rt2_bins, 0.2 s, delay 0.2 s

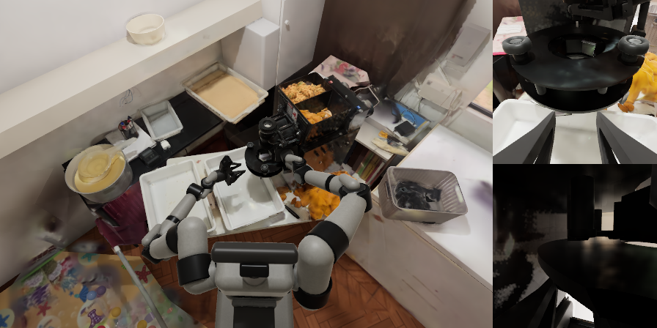R 618 -121 324, 92 17 -35, -20 98 -5, 30. L 516 68 262, 49 -84 -23, -86 -51 0, 39. Camera -146 0 1324, 54 4 -84, 3 -100 -2

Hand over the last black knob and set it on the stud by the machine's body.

0 128 128 124 128 128 128 187 128 128 128 128 128 128 142
